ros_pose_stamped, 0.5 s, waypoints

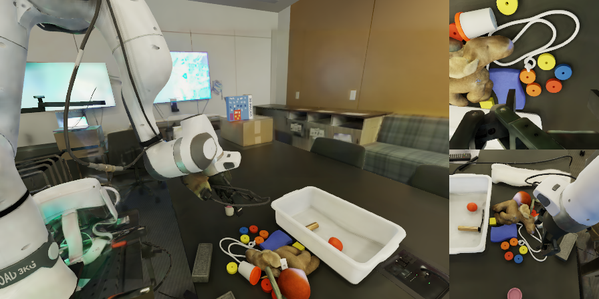R 508 59 160, 29 -7 -95, -11 99 -11, 76. Camera 277 -432 553, 38 88 -30, 91 -41 -5
pose: {position: {x: 0.5077, y: 0.0590, z: 0.1597}, orientation: {x: -0.064, y: 0.986, z: -0.044, w: 0.144}}
gripper: {position: 0.0758}

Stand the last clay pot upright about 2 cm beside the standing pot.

pose: {position: {x: 0.4760, y: -0.0344, z: 0.1169}, orientation: {x: -0.168, y: 0.978, z: -0.045, w: 0.118}}
gripper: {position: 0.0749}
